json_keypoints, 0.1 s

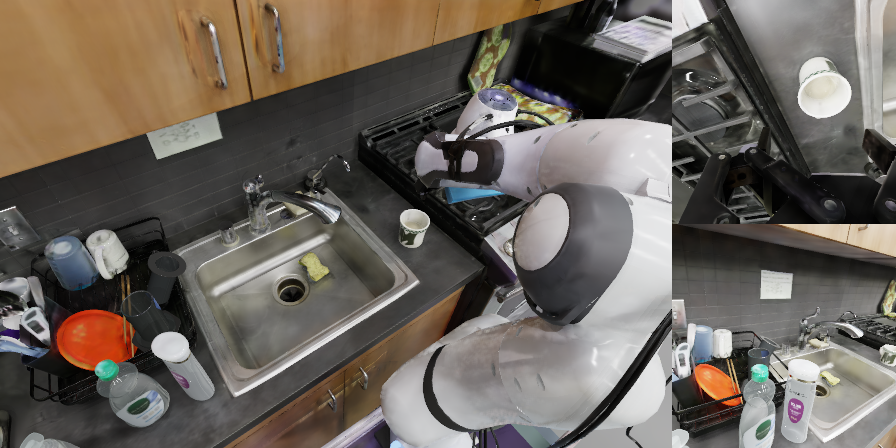R 371 -336 327, 29 -11 -95, 34 94 -1, 89. Camera -93 278 972, 58 -37 -72, -54 -84 0
{"arm": {"points": [336.9, -322.8, 440.9, 353.0, -387.5, 327.1, 389.7, -284.6, 326.3]}}

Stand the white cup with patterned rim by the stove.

{"done": true}
